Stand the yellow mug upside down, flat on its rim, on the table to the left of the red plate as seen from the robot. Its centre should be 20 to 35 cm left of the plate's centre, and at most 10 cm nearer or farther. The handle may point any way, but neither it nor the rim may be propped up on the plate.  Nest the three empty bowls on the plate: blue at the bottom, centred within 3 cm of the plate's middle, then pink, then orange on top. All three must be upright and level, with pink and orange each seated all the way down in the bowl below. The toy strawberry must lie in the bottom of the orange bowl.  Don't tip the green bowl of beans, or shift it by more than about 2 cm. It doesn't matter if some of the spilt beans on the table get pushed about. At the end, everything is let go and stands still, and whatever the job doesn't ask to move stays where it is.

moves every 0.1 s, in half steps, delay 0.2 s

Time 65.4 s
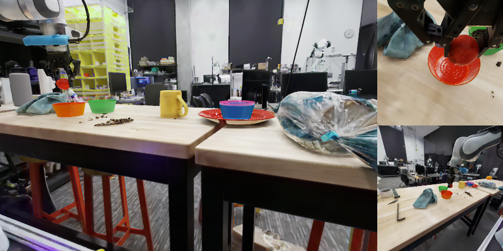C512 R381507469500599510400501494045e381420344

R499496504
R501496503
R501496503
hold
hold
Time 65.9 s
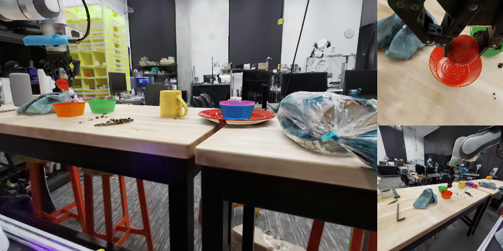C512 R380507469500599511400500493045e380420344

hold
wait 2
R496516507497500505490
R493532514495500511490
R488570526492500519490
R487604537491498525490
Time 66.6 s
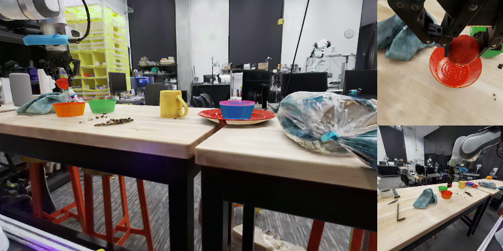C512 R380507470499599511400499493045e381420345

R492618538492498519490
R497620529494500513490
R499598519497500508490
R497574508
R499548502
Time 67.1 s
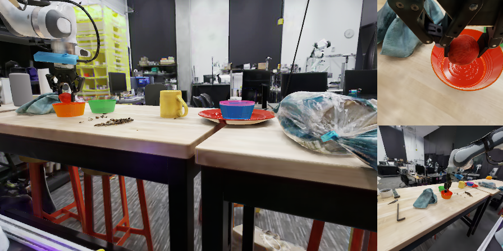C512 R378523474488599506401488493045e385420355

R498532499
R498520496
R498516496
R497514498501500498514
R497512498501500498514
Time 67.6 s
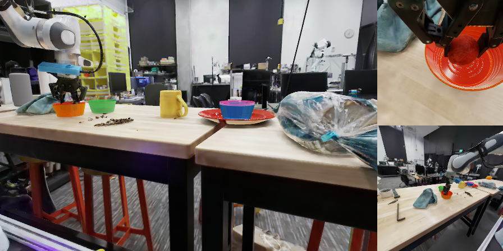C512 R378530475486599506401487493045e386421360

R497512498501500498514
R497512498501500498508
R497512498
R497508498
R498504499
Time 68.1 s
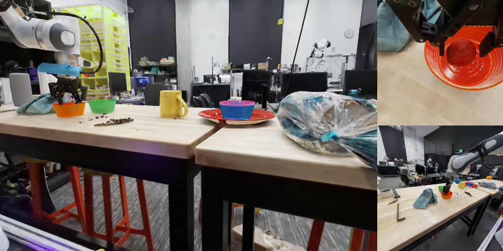C512 R378531475486599506401487493059e386421360

hold
R504500501
R504500501
R504500501
R503478499
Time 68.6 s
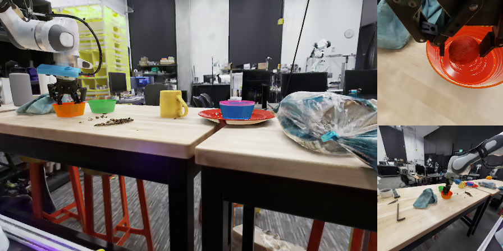C512 R378531475487599506401487493059e386421360

R502454501
R510420499499500502500
R519392496
R558404493493500510500
R593428490492498519500
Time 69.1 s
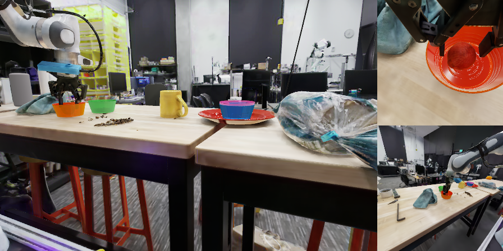C512 R379527476486599507401487493059e387421359

R602460491490496522500
R594482495491496525500
R553492499492496519462
R517494504496494514462
R494492506498494511465
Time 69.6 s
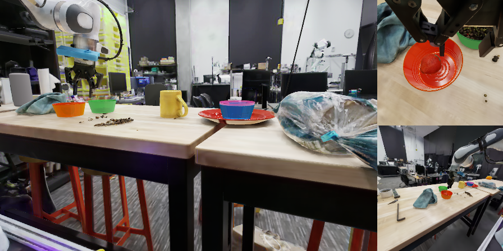C512 R396517474480598504402480496057e389421357

R485490504497494508475
R486488503497494508484
R486488503498494506493
R491492503498496506500
R496496502
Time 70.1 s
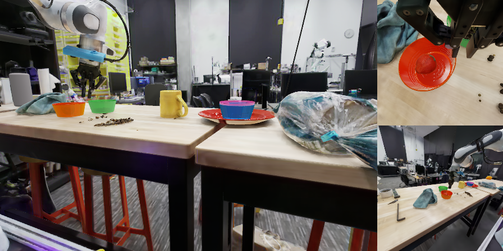C512 R397517474477597502403477495021e390421359

hold
hold
hold
hold
hold
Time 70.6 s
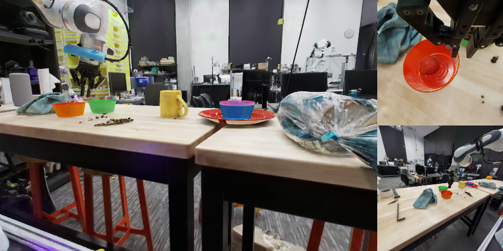C512 R396516475474597501404475493021e390421360

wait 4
R497514498
R493530500
R491542499
R488550499
R491546503
R492538502
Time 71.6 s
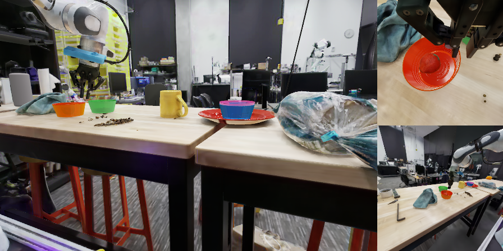C512 R395519475474597500404474493021e391421361

R495526504
R496516502
R498512503
R498510503
R498510503506502499479
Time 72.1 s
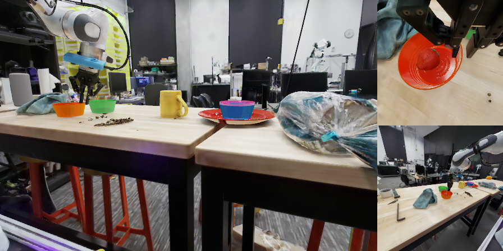C512 R394523475474596499404474493021e391422363

R499510502504502498479
R498508499504500498482
R497504498503500499491
hold
R498500496
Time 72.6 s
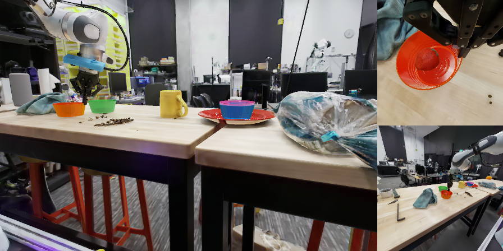C512 R394524475474597501404474494002e391422363

R499500494
R499500494
R501502496
R501502496
hold
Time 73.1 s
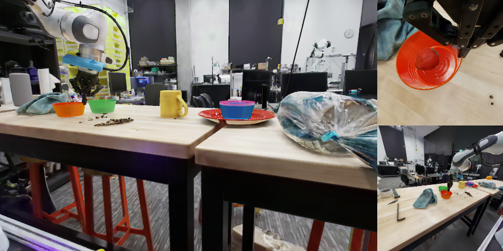C512 R394524475474597502404474494002e391422362

R502480497
R501460498
R506414499
R507372500
R539360502498506499498
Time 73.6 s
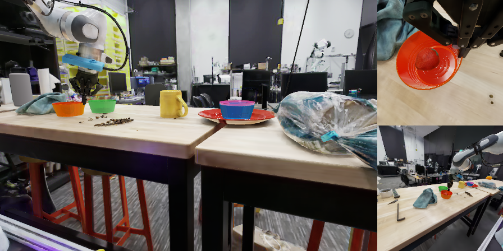C512 R394523475474597502404474493002e390421361

R570368503498514499498
R619400502497524498498
R659428502494530498498
R686448498492534497498
R695458495492536497498
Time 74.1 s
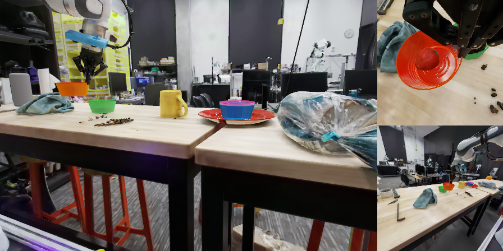C512 R403503474473596506404474498002e390420356

R695464492492534497498
R694466490491534499498
R693468484491532499498
R694470480491532499498
R694474472491532499498
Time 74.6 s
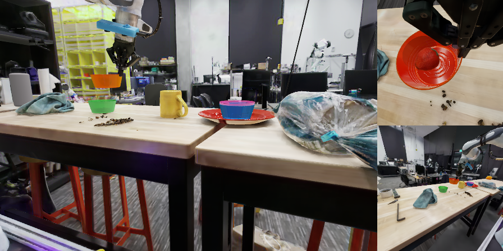C512 R437496471475596512406473519002e396421358

R694478465491532499498
R693482458491532499498
R692484452491532499498
R691488447493532500498
R689490443493532500498
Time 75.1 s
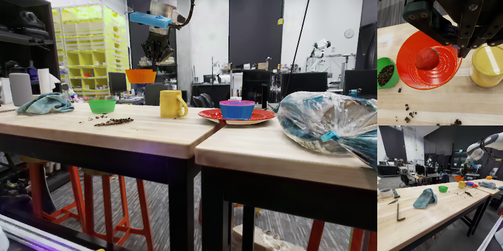C512 R471493463478596517412473539002e405424363

R686494436492534502498
R685494435493534503498
R681496433495536504498
R680498432497538505498
R677510428497540505498
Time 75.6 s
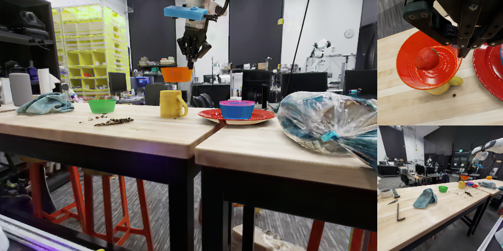C512 R505492449484597520422475557002e417428368

R676522427497542505498
R667536429494542506498
R658546432496540507498
R628544448497532505498
R600538461497526505498
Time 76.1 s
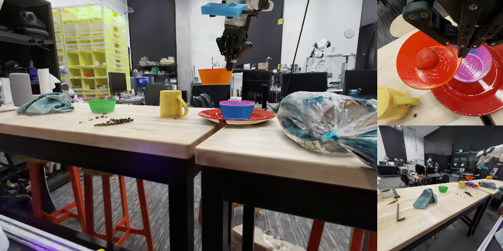C512 R535495433488597523437475574002e433437370

R561522480497518505498
R532506495497512505498
R515498503497508505498
R509494501497506505498
R506496499497504505498
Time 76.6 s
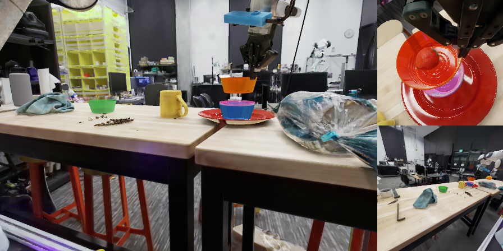C512 R550501427491597524446475580002e443446371

R507500497497504505498
R509502497
R509500497
R507496500
R502494501
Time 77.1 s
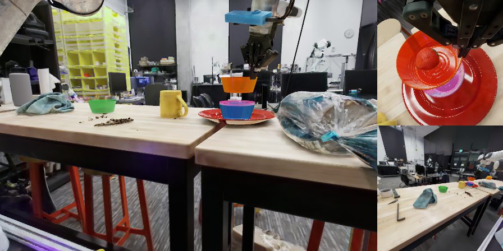C512 R550501427489597523448475582002e445449372

R498492503
R496496502
hold
R497500498
R498502496
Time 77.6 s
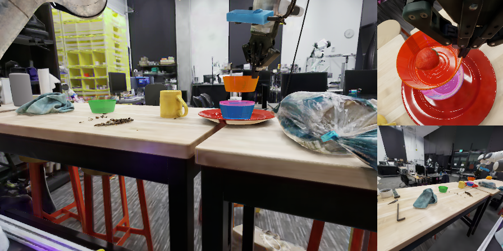C512 R551500428489597523448475582002e447450372

R498502496
R498502496
R497502498
R497502498
R497502498
R498500496
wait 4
R492512502
R486528503
R488558504
R489580502
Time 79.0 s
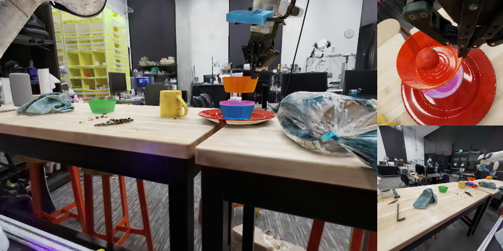C512 R550501427489597523449474582002e446449371

R492582502
R494576501
R496556499
R498538499
R500524500
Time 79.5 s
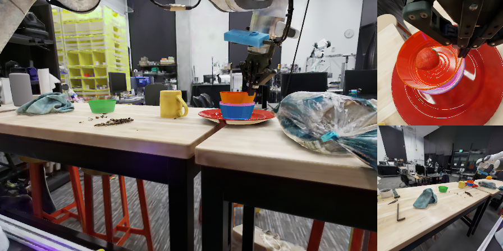C512 R549515428488597523450474582002e444447372

R502514501
R503508502
R505504503
R505504503
R505502503
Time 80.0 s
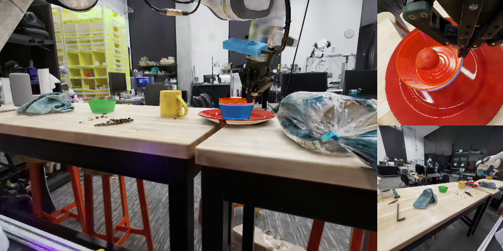C512 R548519427488597523450474582002e443446372

R505502503501498496523
R505502503501498496523
R506502502501498496521
R504502501499500497512
R504500498
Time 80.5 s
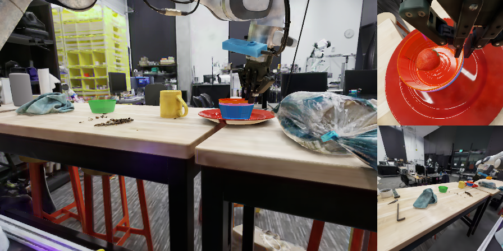C512 R548519428489597523449474582017e443446372

R503498495
R502498497
hold
hold
hold
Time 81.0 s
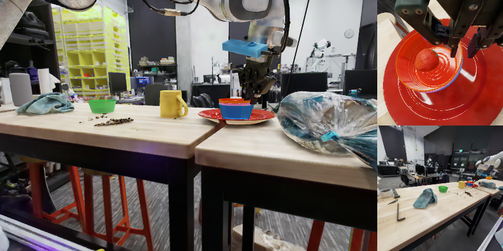C512 R549520428490597523449475582025e442446372

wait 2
R501484498
R502468497
R491440499498498499500
R478418504497498498500
R441414521491494492500
R408418537487494487500
